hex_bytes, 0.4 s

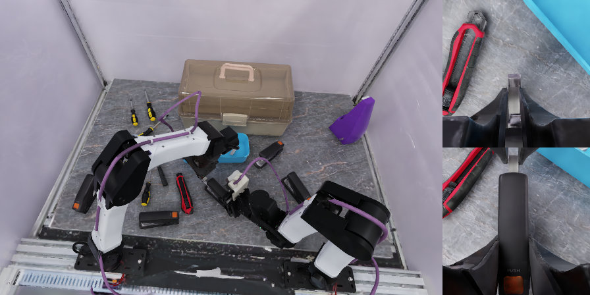R 20 806 344, -68 32 65, 69 0 72, 29. L -61 794 422, -33 90 28, 70 3 72, 11. Camera 854, 1 83 55, 100 -1 0

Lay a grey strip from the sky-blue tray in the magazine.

800800800800800800FFF804801804800800800FFF
